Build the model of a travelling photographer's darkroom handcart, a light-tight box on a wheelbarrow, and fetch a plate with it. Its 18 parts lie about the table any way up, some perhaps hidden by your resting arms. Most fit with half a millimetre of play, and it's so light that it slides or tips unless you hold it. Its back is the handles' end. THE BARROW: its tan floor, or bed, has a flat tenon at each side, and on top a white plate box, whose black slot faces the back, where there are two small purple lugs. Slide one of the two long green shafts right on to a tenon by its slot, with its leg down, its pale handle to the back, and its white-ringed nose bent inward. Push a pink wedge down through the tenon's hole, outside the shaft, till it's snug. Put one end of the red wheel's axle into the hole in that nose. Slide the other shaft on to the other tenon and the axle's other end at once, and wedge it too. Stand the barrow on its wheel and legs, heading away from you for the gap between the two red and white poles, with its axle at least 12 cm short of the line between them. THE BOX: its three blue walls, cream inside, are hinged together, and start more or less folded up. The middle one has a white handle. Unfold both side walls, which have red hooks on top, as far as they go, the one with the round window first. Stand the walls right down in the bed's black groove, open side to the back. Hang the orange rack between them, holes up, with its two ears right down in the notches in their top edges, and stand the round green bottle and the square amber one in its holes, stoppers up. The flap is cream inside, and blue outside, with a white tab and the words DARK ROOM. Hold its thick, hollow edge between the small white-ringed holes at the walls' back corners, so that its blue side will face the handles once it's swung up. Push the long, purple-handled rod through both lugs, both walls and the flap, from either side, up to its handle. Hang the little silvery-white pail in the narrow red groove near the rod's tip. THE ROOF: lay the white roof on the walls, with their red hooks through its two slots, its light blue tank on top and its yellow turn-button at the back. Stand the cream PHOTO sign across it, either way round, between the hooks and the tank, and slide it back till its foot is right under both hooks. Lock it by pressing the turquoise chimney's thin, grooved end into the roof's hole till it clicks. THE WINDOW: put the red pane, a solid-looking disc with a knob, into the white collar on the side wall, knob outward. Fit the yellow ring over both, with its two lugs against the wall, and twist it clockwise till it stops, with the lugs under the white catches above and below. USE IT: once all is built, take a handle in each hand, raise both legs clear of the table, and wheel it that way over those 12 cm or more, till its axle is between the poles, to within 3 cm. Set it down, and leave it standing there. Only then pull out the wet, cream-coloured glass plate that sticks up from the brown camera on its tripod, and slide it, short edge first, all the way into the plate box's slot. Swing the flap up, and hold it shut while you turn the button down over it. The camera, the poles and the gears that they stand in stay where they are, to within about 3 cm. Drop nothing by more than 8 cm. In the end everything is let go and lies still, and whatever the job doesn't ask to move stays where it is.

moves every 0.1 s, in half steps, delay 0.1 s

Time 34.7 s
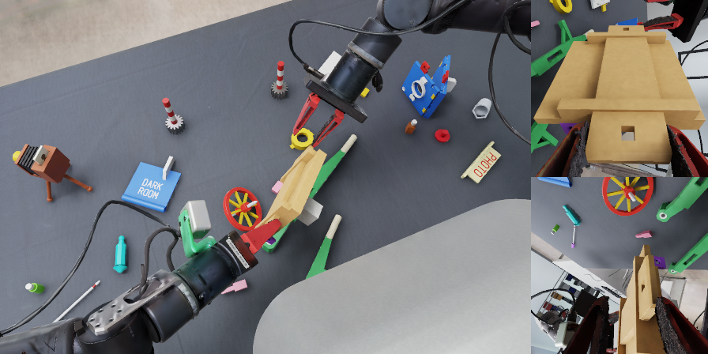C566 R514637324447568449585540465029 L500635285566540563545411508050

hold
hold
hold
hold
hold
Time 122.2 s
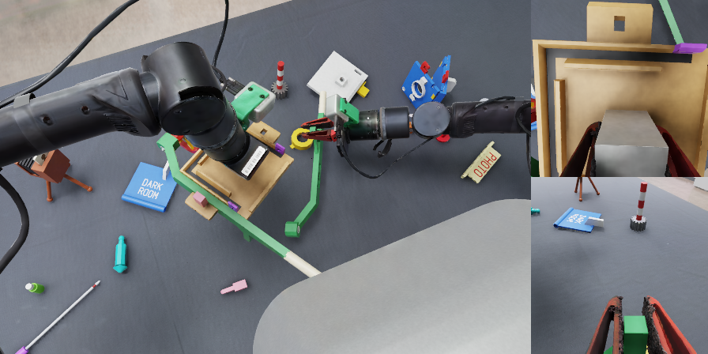C566 R518670347408538511511497599012 L487633312514597519581500441032

R535472583483504452490
R534458598485514457490
R537476575484518459490
R537488564482524460490
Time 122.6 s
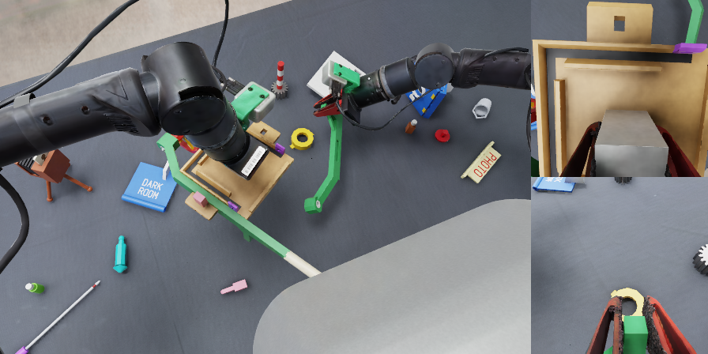C566 R526668360426567506517509598012 L487633312514597519581500441032

R538498554482526460490
R537506547483528461490
R537520532483528463490
R539532522481528462490
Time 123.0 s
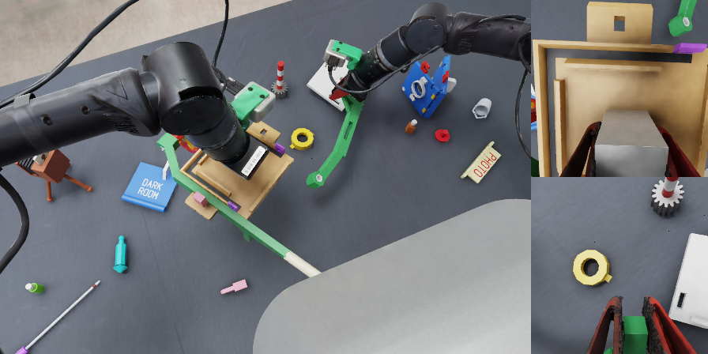C566 R536670370451587507540515591012 L487633312514597519581500441032

R542552502477524461490
R541564484477520461490
R534568470477514467490
R531570461475508471490
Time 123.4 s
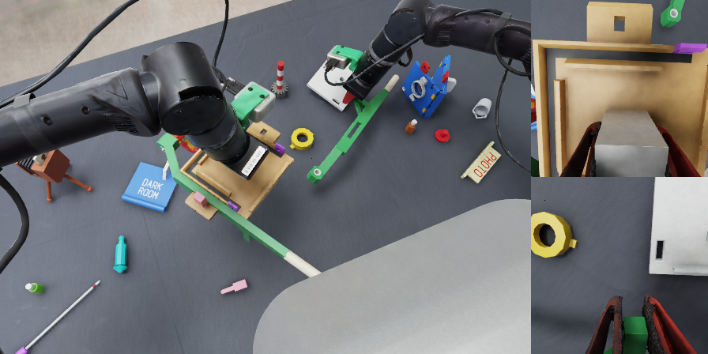C566 R546679371478597500558513580012 L487633312514597519581500441032

R520552467482506480490
R510536474488502487490
R504518484493500495490
R500502496
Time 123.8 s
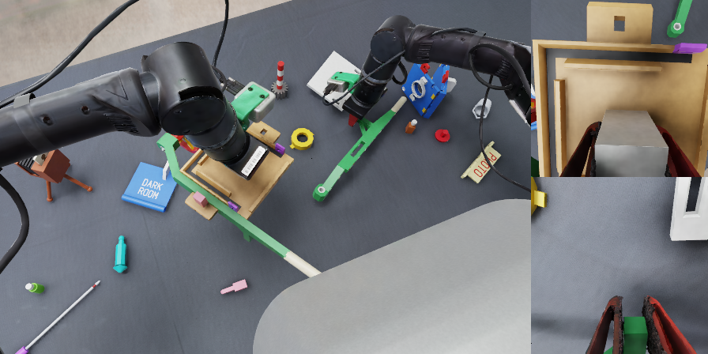C566 R551690365491599489563514576012 L487633312514597519581500441032

hold
hold
R499514502
R499528504
R499534502
